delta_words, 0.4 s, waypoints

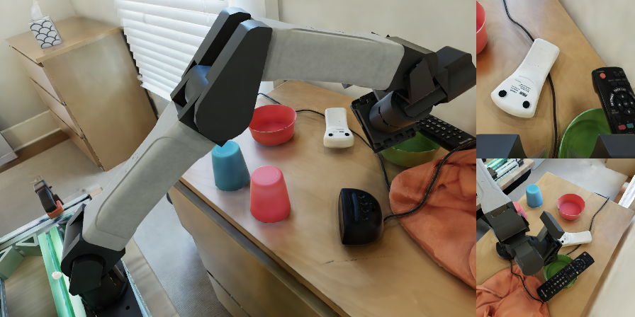R 216 424 507, 0 70 72, 96 -21 21, 24. Camera 460, -10 63 77, 99 16 0

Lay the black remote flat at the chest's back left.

R right 3 up 20 near 10 tipright 2 close 1
